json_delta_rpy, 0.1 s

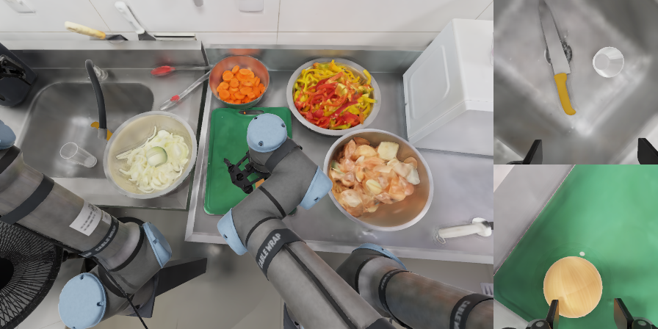R 355 -120 313, 0 -1 -100, 75 67 0, 54. L 573 712 408, 0 0 -100, -67 74 0, 88. Camera 152 -118 1020, 32 7 -94, 8 -100 -5

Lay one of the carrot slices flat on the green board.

{"right": {"position": {"x": 19.7, "y": 12.0, "z": 8.9}, "rotation": {"roll": 0.0, "pitch": 0.0, "yaw": 3.3}, "grip": 0.63}}
